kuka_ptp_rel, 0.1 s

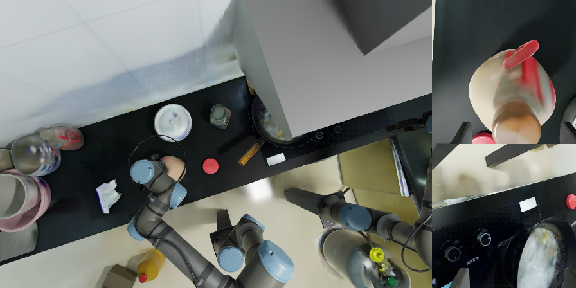R joints -121 -87 -92 -111 123 156, 338 -491 356, 3 63 -78, 22 75 62, 88. L joints -55 -89 -101 -81 89 297, 468 460 248, 0 0 -100, 99 14 0, 82. Camera 415 233 1330, 9 -3 -100, -30 -95 0

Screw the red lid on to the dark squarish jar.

L: PTP_REL {A1 0.00, A2 0.08, A3 0.87, A4 -1.07, A5 0.00, A6 -0.08}
L: GRIP(87.2)
